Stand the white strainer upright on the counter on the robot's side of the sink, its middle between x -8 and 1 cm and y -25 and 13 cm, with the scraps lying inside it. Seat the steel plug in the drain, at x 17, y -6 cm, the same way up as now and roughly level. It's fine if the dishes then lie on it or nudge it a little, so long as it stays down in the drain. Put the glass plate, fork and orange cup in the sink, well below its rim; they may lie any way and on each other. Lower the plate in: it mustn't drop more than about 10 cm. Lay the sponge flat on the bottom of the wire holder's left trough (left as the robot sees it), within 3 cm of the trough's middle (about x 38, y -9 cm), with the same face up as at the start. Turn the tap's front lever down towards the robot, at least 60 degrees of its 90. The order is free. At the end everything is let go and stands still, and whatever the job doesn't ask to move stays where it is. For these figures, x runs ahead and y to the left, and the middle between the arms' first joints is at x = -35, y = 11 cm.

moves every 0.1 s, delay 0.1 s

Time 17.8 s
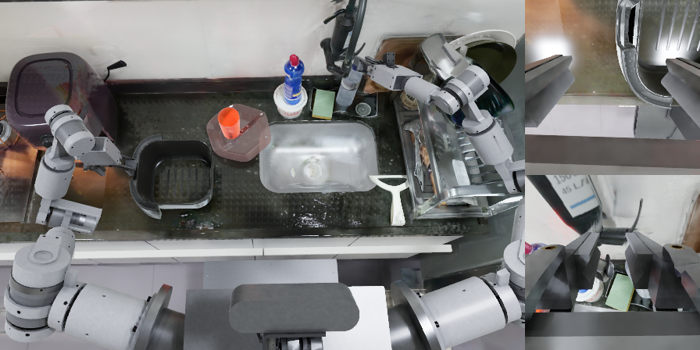C570 R576746430466558574593530519015e663730330 L393778351501600500600499501074e365747312

R500500500500500500493
hold
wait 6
R496508509e495502502
R488521524e487503506
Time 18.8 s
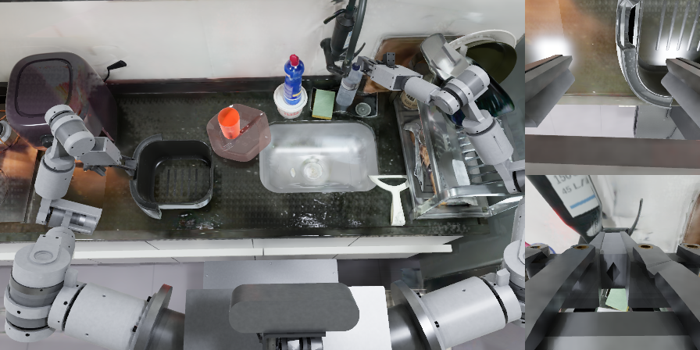C570 R575746431465558574593531520000e662730331 L393778351501600500600499501074e365747312

R486523526e486503507
R493510512e493501504
R499502502
hold
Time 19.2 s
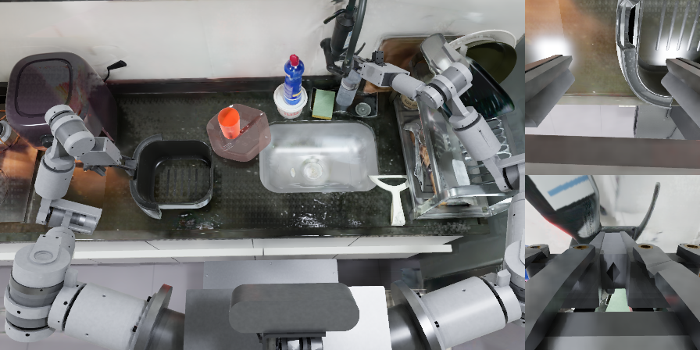C570 R571754438465558574593531520000e659731332 L393778351501600500600499501074e365747312

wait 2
R497502488e504501497
R492509464e512503491
R492512460e513503490
R497509480e507501495
